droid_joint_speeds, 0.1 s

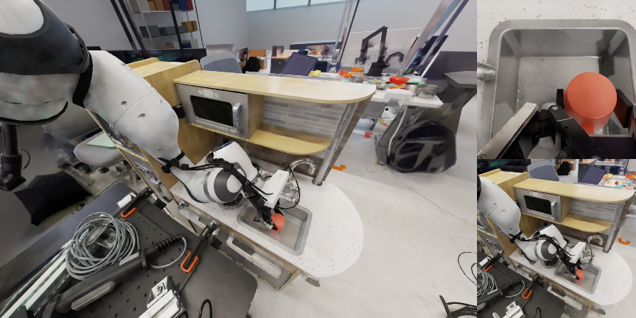R joints 25 74 -38 -107 7 170 -88, 556 -248 22, 1 -59 -80, -100 -4 1, 53. Camera 291 -296 574, 58 44 -68, 55 -83 -7

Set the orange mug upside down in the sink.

[0.00, 0.27, -0.05, 0.26, 0.03, -0.09, 0.16, 0.84]
